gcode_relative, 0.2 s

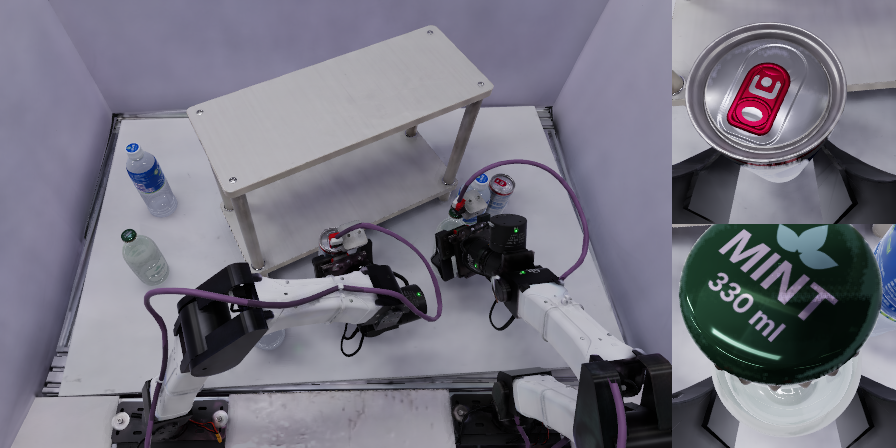R 296 -226 84, 71 38 -59, 43 -90 -6, 61. L 257 8 121, 88 36 -32, 37 -93 -3, 53. Camera -169 14 942, 53 -1 -85, -2 -100 0

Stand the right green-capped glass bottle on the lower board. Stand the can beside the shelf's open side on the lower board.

T1 G91 G1 X-0.9 Y4.9 Z-4.3 A-0.4 B1.0 C0.3 S19.5
T2 G91 G1 X2.4 Y1.3 Z0.5 A0.0 B0.0 C0.8 S12.1
